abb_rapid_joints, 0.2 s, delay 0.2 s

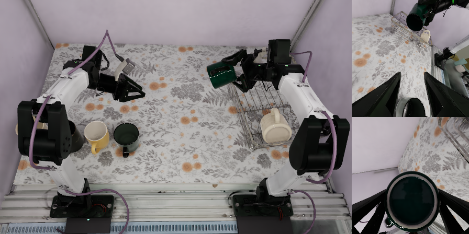R joints 1 92 75 -30 -41 53, 417 -192 238, 51 67 -55, -31 -45 -84, 85. L joints -6 99 76 -47 64 36, 343 120 211, 6 -91 -42, -82 -28 49, 49. Camera -187 37 939, 51 -5 -86, -1 -100 4
T_ROB_R: MoveAbsJ [0.9,91.8,75.3,-30.2,-41.5,53.0], vmax, fine, tool0;
T_ROB_R: g_MoveTo 85.3;
T_ROB_L: MoveAbsJ [-5.7,99.3,75.8,-47.0,63.7,35.9], vmax, fine, tool0;
T_ROB_L: g_MoveTo 49.0;

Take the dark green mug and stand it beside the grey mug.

T_ROB_R: MoveAbsJ [9.6,85.7,63.0,-0.8,-48.8,73.5], vmax, fine, tool0;
T_ROB_R: g_MoveTo 44.4;
T_ROB_L: MoveAbsJ [-5.4,93.3,64.4,-14.8,70.9,7.2], vmax, fine, tool0;
T_ROB_L: g_MoveTo 49.8;
